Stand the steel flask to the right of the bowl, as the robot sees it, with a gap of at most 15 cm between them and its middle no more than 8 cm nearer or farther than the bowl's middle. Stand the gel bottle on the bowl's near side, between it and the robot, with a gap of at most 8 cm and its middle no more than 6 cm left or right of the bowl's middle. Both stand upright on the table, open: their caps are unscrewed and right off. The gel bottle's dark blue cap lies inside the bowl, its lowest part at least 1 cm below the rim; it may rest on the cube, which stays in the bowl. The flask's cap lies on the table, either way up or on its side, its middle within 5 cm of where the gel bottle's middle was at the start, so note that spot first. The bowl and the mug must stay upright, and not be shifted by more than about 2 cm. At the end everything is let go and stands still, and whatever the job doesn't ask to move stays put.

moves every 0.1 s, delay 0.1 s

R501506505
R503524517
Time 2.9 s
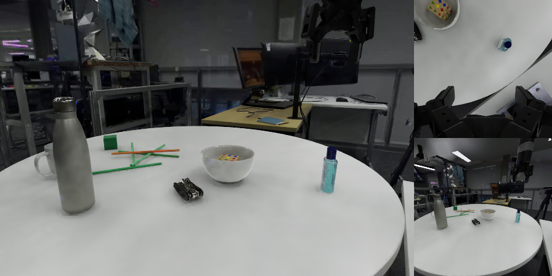C515 R562499389500600502597499523085

R509549532
R517576546499500500500
R527599553
R537612552498500500500
R532590538
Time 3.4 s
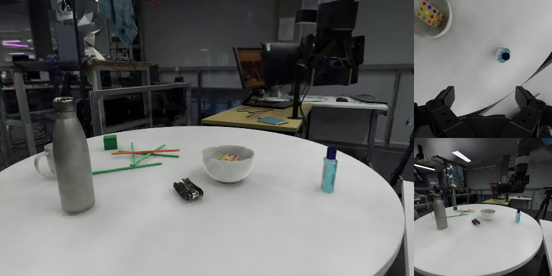C515 R565514399500600502597499523085

R535587528
R534577519
R529564512
R521546506
R513529502
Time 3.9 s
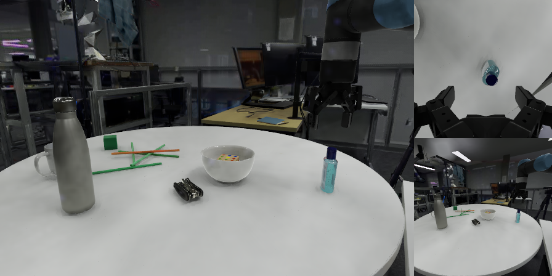C515 R575539409500600501597499524085

R507516499
R504509498
R502505498
R501502498
hold
